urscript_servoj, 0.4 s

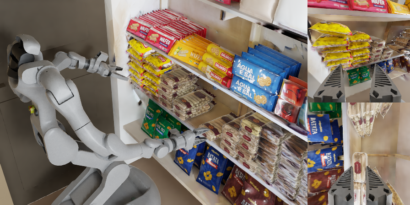R joints -70 -39 -40 -69 -39 -12 -15, 479 -332 51, 98 2 -21, 21 1 98, 49. L joints 98 17 -17 -134 -10 58 -25, 329 276 189, 86 -23 -45, -26 -96 0, 119. Base. Camera -624 -1432 1308, 47 68 -56, 82 -57 0
servoj([-1.2164, -0.6849, -0.6923, -1.2022, -0.6720, -0.2130, -0.2685]) # right
rq_move(150) # right
servoj([1.7157, 0.2896, -0.2944, -2.3373, -0.1811, 1.0064, -0.4333]) # left
rq_move(2) # left
set_base([0.000, 0.000, 0.0000])

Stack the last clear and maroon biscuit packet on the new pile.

servoj([-1.2508, -0.7122, -0.6760, -1.4402, -0.7032, -0.3704, -0.1383]) # right
rq_move(163) # right
